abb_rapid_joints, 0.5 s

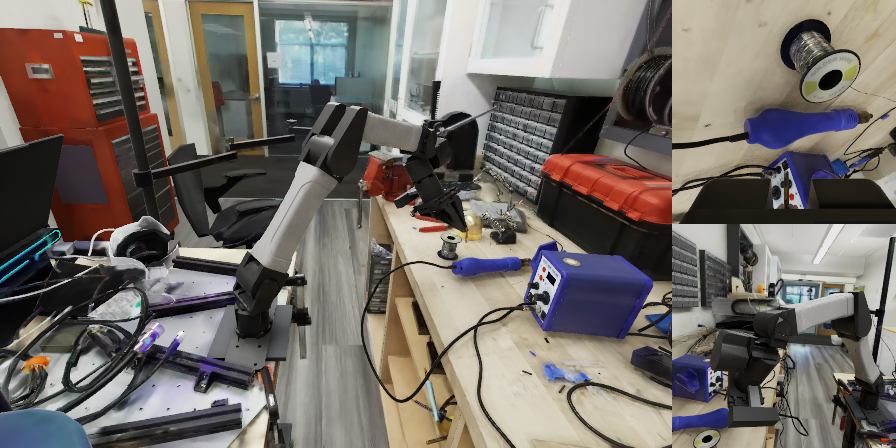R joints 36 127 113 -61 33 -86, 462 179 133, 50 -30 -81, 80 51 31, 3. Camera 131 -487 467, 4 90 -44, 100 -4 3
MoveAbsJ [36.2,126.6,113.2,-60.9,32.6,-85.7], vmax, fine, tool0;
g_MoveTo 2.8;

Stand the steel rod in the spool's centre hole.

MoveAbsJ [42.4,136.7,129.5,-66.5,29.7,-112.0], vmax, fine, tool0;
g_MoveTo 0.0;
